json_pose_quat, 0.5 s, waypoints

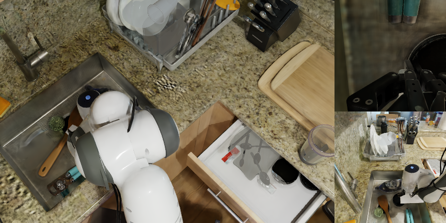R 425 333 31, -3 -1 -100, 57 82 -3, 7. Camera -13 4 1319, 43 9 -90, 19 -98 0
{"arm": {"position": [0.425, 0.333, 0.031], "rotation": [0.012, -0.297, -0.955, 0.010], "gripper": 0.007}}

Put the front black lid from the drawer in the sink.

{"arm": {"position": [0.428, 0.339, 0.020], "rotation": [0.002, -0.307, -0.952, 0.000], "gripper": 0.003}}
